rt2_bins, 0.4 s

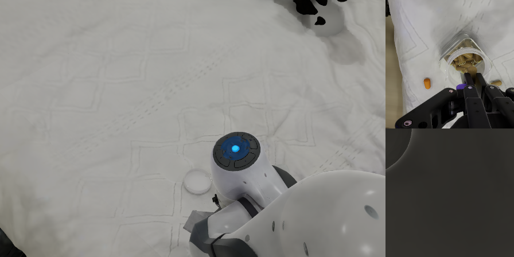R 539 -107 135, 1 -20 -98, 96 29 -5, 9. Camera 268 243 1011, 49 -37 -79, -61 -80 0

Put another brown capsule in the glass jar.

0 128 127 128 128 128 128 254
